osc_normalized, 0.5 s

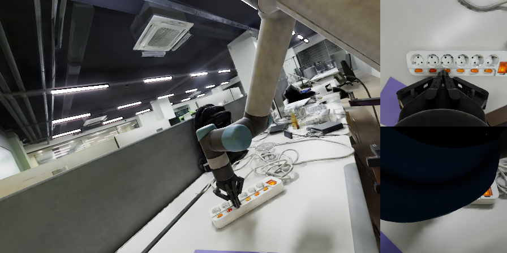R 537 1 55, -1 0 -100, -54 -84 0, 1. Camera 181 413 407, 72 -69 -5, -66 -65 -38

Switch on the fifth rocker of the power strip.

[0.154, 0.238, 0.034, 0.000, 0.000, 0.000, 0.99]
